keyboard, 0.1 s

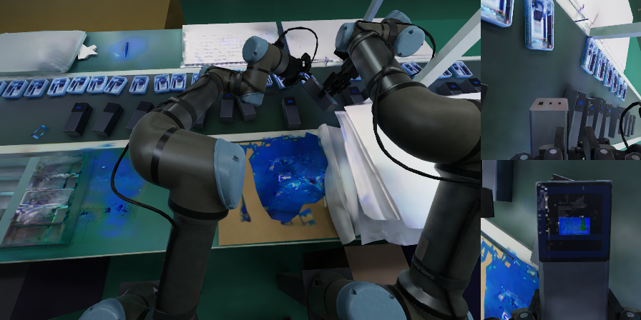R 346 618 615, -52 82 -24, 74 57 35, 56. L 264 559 673, 74 57 36, 52 -82 25, 21. Camera 746, 0 89 46, 100 0 0

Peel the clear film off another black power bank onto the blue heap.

R> x40 L> d1 x1
